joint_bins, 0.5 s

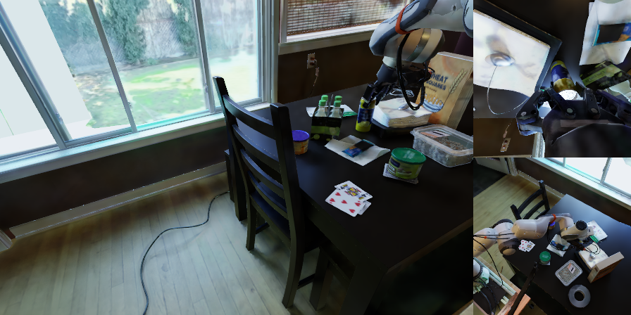R joints -36 56 -1 -62 16 131 -47, 686 -472 124, 29 3 -96, -1 100 2, 58. Camera 103 396 492, 77 -33 -55, -44 -90 -7

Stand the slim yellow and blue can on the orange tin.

128 129 128 129 128 127 128 103
